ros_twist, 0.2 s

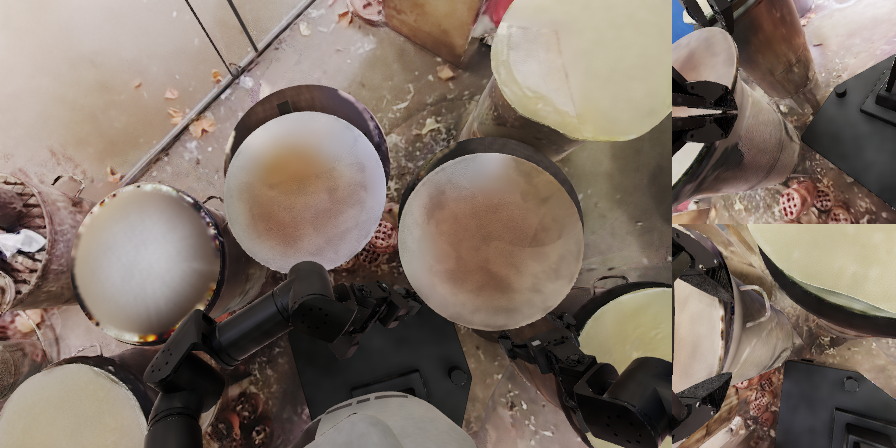R 79 -370 10, 26 -4 -97, -10 99 -7, 92. L 193 -158 15, -15 -50 -85, 82 42 -39, 0. Camera 281 -101 967, 14 7 -99, -29 -95 -11

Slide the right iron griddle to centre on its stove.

right_twist: {linear: {x: 0.026, y: -0.008, z: 0.001}, angular: {x: 0.00, y: -0.01, z: 0.01}}
right_gripper: {position: 0.092}
left_twist: {linear: {x: 0.028, y: -0.002, z: 0.000}, angular: {x: -0.02, y: -0.02, z: -0.01}}
left_gripper: {position: 0.000}
